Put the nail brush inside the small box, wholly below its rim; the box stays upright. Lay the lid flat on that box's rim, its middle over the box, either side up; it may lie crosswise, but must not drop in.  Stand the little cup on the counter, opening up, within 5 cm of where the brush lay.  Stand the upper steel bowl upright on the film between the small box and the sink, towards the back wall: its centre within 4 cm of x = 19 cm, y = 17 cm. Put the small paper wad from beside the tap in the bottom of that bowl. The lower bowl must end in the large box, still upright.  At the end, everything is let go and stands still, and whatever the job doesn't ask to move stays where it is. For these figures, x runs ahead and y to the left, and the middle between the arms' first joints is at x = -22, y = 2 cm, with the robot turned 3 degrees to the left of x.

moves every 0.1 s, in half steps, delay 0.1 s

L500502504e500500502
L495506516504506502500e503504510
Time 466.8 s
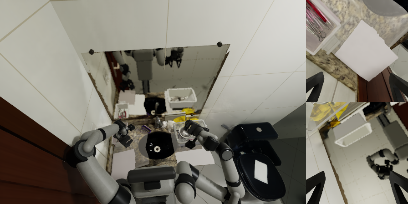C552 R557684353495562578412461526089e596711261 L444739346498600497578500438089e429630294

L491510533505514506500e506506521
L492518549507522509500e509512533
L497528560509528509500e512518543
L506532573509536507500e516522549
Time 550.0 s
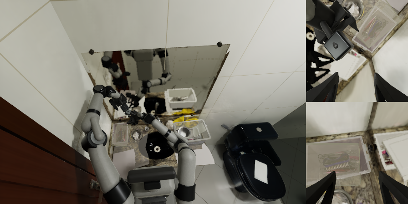C552 R443742395423563510510496599059e544723333 L440694391500600500423500437048e436635308

R499510486492498501500
R497506488494498501500
R497504488494498501500
R501504492
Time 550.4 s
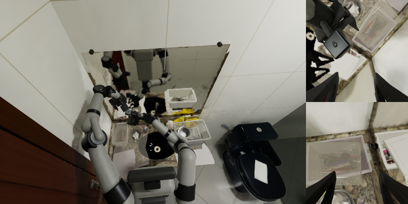C552 R443743394423563509510497600059e545723333 L440694391500600500423500437048e436635308

R500504494
hold
hold
hold
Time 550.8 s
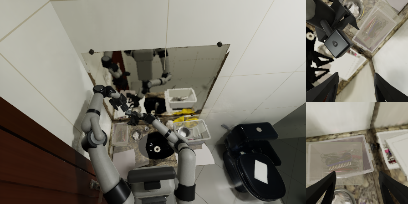C552 R443743394422563508509499600059e545723333 L440694391500600500423500437048e436635308

hold
hold
hold
hold
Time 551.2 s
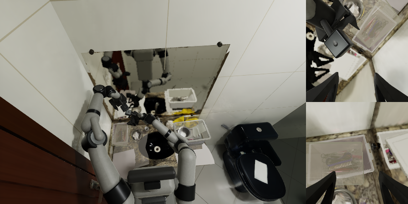C552 R443743394422563508509499600059e545723333 L440694391500600500423500437048e436635308

hold
hold
hold
hold
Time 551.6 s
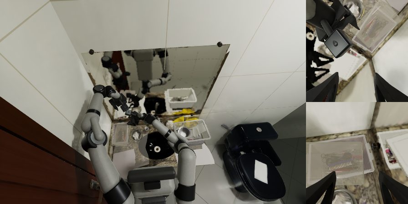C552 R443743394422563508509499600059e545723333 L440694391500600500423500437048e436635308

hold
hold
hold
hold
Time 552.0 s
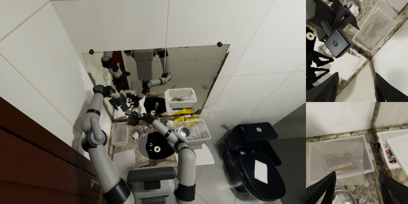C552 R443743394422563508509499600059e545723333 L440694391500600500423500437048e436635308

done
